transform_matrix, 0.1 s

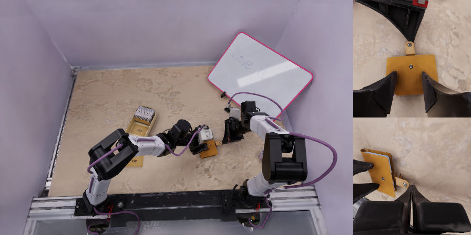R 261 -251 24, 18 43 -88, 16 -90 -41, 0. L 248 -161 39, 10 -90 -43, -99 -10 -3, 50. Camera -86 -27 938, 47 0 -88, -4 -100 -2
right matrix: 0.971 0.157 0.183 0.261 0.063 -0.899 0.433 -0.251 0.232 -0.409 -0.883 0.024; gripper: 0.000
left matrix: 0.016 -0.994 0.104 0.248 -0.434 -0.100 -0.895 -0.161 0.901 -0.031 -0.433 0.039; gripper: 0.050

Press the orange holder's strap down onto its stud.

right matrix: 0.972 0.137 0.193 0.265 0.039 -0.898 0.437 -0.247 0.233 -0.417 -0.878 0.033
left matrix: 0.041 -0.996 0.083 0.241 -0.488 -0.093 -0.868 -0.152 0.872 -0.005 -0.489 0.019
